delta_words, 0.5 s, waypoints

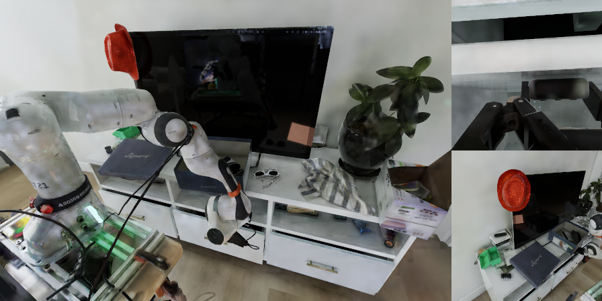R 40 889 772, 34 50 80, -91 -4 41, 59. Camera 906, -3 56 83, 100 5 0

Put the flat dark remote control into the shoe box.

R left 20 up 36 near 38 tipaway 1 tipright 1 close 40
